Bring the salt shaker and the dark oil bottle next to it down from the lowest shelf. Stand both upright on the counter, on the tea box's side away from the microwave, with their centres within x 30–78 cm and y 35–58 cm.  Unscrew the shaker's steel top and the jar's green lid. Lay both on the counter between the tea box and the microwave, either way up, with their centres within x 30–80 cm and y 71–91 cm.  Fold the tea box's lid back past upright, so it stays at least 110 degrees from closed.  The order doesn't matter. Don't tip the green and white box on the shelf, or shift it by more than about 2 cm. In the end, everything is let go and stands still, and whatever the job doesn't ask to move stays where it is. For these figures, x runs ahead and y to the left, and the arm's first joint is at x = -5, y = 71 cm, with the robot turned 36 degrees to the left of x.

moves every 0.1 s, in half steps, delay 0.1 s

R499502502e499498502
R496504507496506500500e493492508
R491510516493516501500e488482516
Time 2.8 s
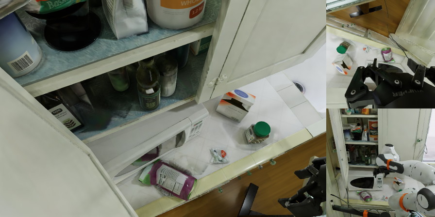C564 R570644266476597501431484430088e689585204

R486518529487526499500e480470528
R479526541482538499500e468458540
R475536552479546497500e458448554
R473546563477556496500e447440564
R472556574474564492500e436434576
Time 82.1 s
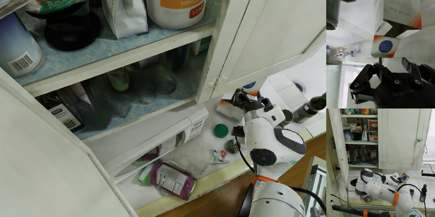C564 R586698367521543588403502522066e563624217

R507486456497502505507
R508488458495502504511
R507488463495502504511
R506488465496502507509
R506490465496502507500
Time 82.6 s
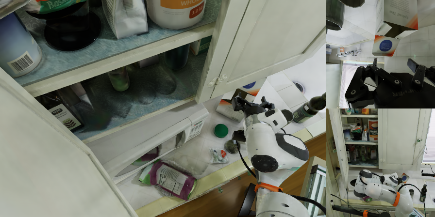C564 R586695362521543588402502522089e564622212

R506492465496504507500
R508494470494504506500
R508496474494502506500
R509496480496502507500
R510498483497502505500
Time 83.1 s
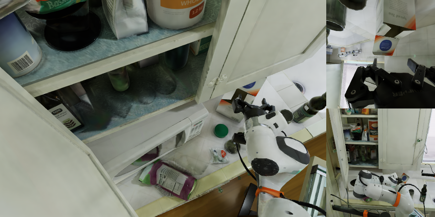C564 R585694360521543588403502523089e566621208

R509498484497502505500
R509498484497502505500
R506500485
R503502486
R500502491
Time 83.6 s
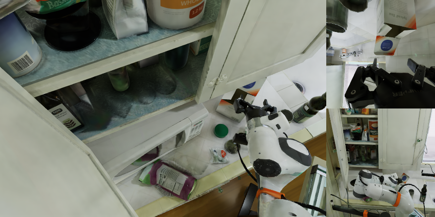C564 R586694359522544587403500524089e566620208

hold
hold
R500500504
R500498504
R500498504
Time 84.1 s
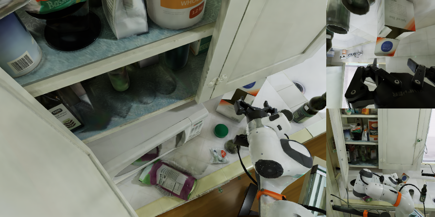C564 R586694357521546586403500524089e567617207

R500498504
R500498504
R500498504
R500498504
R500498504
R500498504
R500498504
R500498504
R500498504
R500498504
R497498505
R497498505
R497498505
R498500503
hold
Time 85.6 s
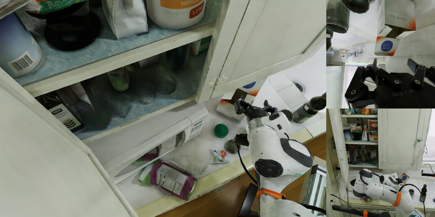C564 R587694358521545587403500524089e567618208

done
